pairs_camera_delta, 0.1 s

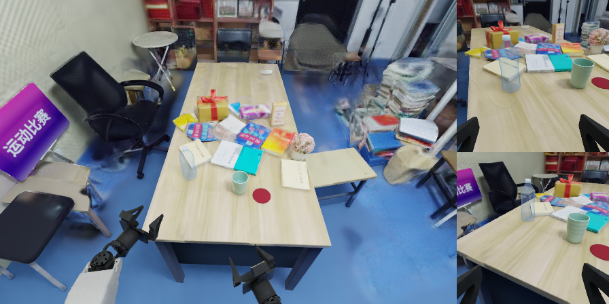R 51 329 721, -43 -58 70, 90 -31 30, 89. L -283 223 825, 42 -56 72, 91 29 -30, 89. Base. Head 0 44. Camera 956, -1 -72 -70

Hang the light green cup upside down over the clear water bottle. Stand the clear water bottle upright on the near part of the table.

R: position x=+0 y=+0 z=+0 | L: position x=+0 y=+0 z=+0 rotation rx=+0.1 ry=+0.0 rz=+0.0 | base forward=+9 left=-4 turn_left=+0.3
